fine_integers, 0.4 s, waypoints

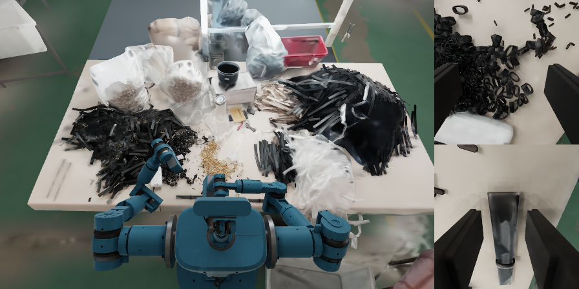R 318 88 25, 1 30 -95, -100 0 -1, 30. L 458 231 135, 10 -19 -98, -88 -48 0, 60. Camera -148 22 1396, 51 -1 -86, 1 -100 1
31824,8803,2506,-20519,20575,3036,3001,45820,23095,13544,25937,-15417,2766,5999

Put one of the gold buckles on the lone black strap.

36060,4984,8642,-20645,20511,3069,6990,45816,23093,13540,25935,-15421,2762,5974
